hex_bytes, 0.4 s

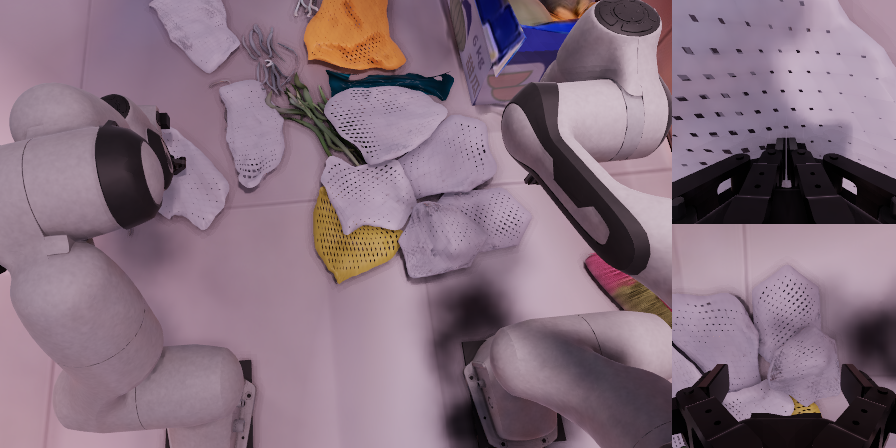R 316 770 402, 0 100 -1, 8 -1 -100, 85. L -405 1046 502, -5 99 11, 100 4 8, 1. Camera 1074, -1 94 34, 100 1 0

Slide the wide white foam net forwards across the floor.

800800800800800800004A8E74086181A8AC7FEFFD
